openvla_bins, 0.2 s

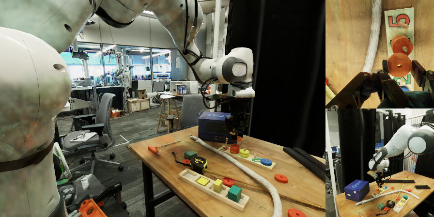R 309 116 668, 3 98 20, 84 -13 53, 35. Camera 355, -3 -98 -21

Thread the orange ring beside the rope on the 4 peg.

128 131 131 128 128 128 0
